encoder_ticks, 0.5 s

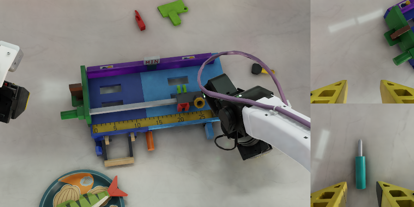R joints 25 100 57 -51 29 100, 280 -269 31, 14 -47 -87, -96 -27 -1, 31. L joints -7 76 66 -50 7 11, 326 245 180, 47 -17 -86, -34 -94 0, 35. Camera 3 2 859, 40 -5 -91, -3 -100 4
2330,3189,2696,1467,2379,3190,31,1967,2914,2799,1482,2125,2171,35

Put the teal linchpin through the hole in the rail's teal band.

2305,3214,2678,1518,2383,3167,30,1967,2914,2799,1482,2125,2172,36
